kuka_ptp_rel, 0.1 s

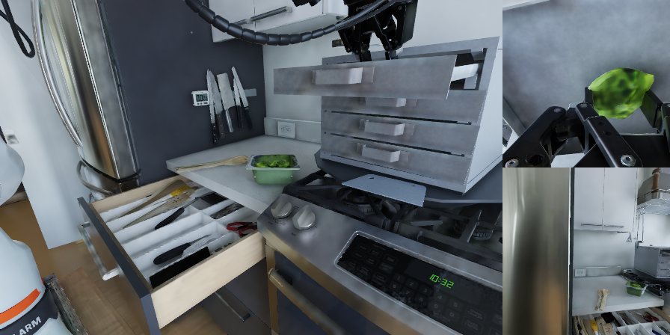R joints -24 1 -7 -98 6 120 -13, 582 -318 337, 33 -12 -94, 34 94 0, 50. Camera 60 -500 339, 66 67 -33, 69 -72 -7

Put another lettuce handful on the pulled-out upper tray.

PTP_REL {A1 0.03, A2 0.04, A3 0.02, A4 0.03, A5 -0.09, A6 0.05, A7 0.27}
GRIP(50.2)
